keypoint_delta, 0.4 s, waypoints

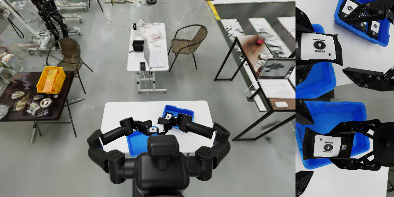R 60 1317 527, -58 81 6, -2 -9 100, 90. L -4 1348 523, 55 83 9, 3 9 -100, 63. Camera 1540, -2 84 54, 100 2 0

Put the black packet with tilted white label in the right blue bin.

R480529500500499500500500500 L500500500499497540501504460
